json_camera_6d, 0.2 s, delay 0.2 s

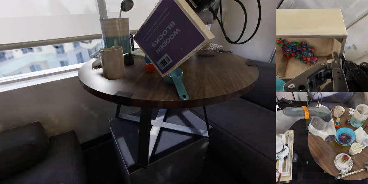R 57 -192 346, -78 56 -30, -60 -80 8, 6. Camera 181, -6 -88 -47
{"arm": {"position": [0.057, -0.192, 0.346], "rotation": [0.193, -0.239, -0.952, -0.599, -0.797, 0.079], "gripper": 0.006}}

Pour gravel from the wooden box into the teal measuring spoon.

{"arm": {"position": [0.060, -0.202, 0.359], "rotation": [0.221, -0.290, -0.931, -0.568, -0.815, 0.118], "gripper": 0.000}}
